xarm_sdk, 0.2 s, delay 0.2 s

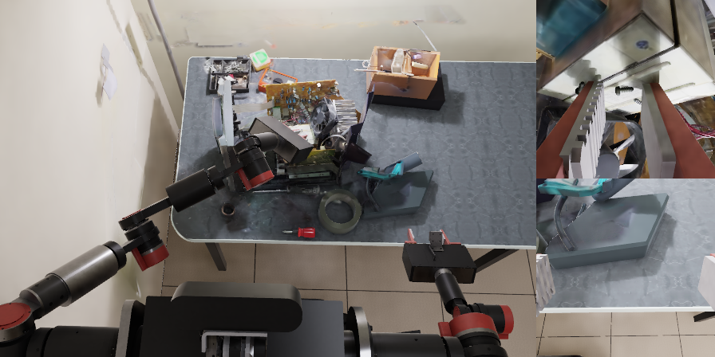R 308 -415 201, 76 -2 -65, -1 -100 2, 70. L 574 -104 211, 49 -44 -75, 63 77 -4, 17. Camera -39 -47 1383, 38 2 -92, 2 -100 -1
right.set_servo_cartesian([308.1, -415.1, 201.3, 178.1, -49.5, 0.6])
right.set_gripper_position(850)
left.set_servo_cartesian([574.3, -104.3, 210.8, -176.9, 41.1, 142.6])
left.set_gripper_position(203)

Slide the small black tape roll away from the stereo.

right.set_servo_cartesian([308.1, -415.0, 201.3, 178.0, -49.5, 0.7])
left.set_servo_cartesian([553.8, -100.8, 229.6, -177.1, 41.0, 142.6])
left.set_gripper_position(656)
